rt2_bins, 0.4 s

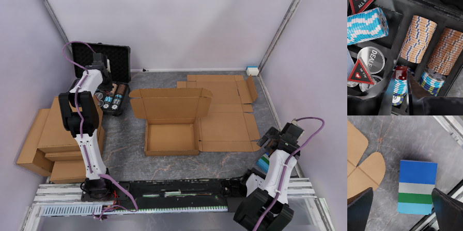R 149 -438 84, 41 -46 -79, -74 -68 1, 84. L 510 363 101, 52 21 -83, 21 -97 -12, 15. Camera -160 26 866, 54 -2 -84, -3 -100 1

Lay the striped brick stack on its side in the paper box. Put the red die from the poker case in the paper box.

0 118 124 122 124 123 120 1 108 92 140 128 124 122 255
